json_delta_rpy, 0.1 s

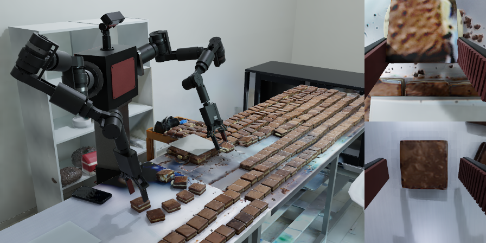R 324 -486 55, 11 24 -96, 91 -42 0, 73. L 509 86 57, 43 -17 -88, -35 -94 1, 66. Camera 940 -1674 846, -32 88 -34, 94 34 0

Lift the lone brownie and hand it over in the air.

{"right": {"grip": 0.87}, "left": {"position": {"x": 1.0, "y": -2.8, "z": 0.8}, "rotation": {"roll": 0.4, "pitch": -0.1, "yaw": -1.1}, "grip": 0.76}}
